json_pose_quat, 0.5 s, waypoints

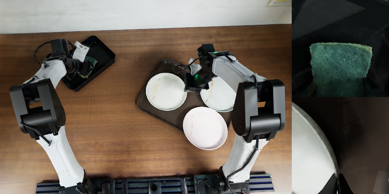R 391 -166 26, -2 31 -95, 1 -95 -32, 3. L 540 293 17, 49 -24 -84, -41 -91 3, 45. Camera 70 26 790, 36 -1 -93, -4 -100 0
{"right": {"position": [0.391, -0.166, 0.026], "rotation": [0.160, -0.987, -0.009, 0.011], "gripper": 0.003}, "left": {"position": [0.540, 0.293, 0.017], "rotation": [0.072, 0.938, -0.195, 0.276], "gripper": 0.045}}

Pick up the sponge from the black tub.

{"right": {"position": [0.391, -0.166, 0.024], "gripper": 0.000}, "left": {"position": [0.520, 0.247, 0.085], "rotation": [0.062, 0.941, -0.188, 0.274], "gripper": 0.000}}
